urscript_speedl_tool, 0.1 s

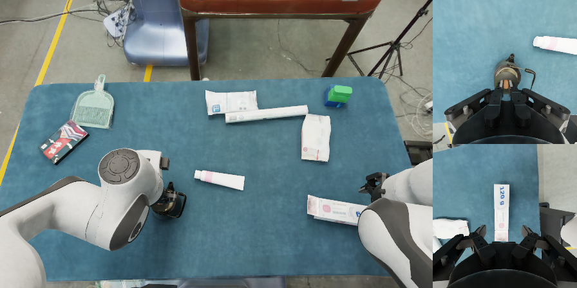R 372 683 103, 1 100 0, -17 1 -99, 80. L -174 755 138, -1 100 0, 100 1 -6, 10. Camera 864, -1 92 38, 100 1 0

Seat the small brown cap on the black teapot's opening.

speedl(in_tool([0.000, 0.000, 0.000, 0.00, 0.00, 0.00]), a=5) # right
rq_move(16) # right
speedl(in_tool([0.001, 0.000, 0.045, 0.00, 0.00, 0.00]), a=5) # left
rq_move(255) # left
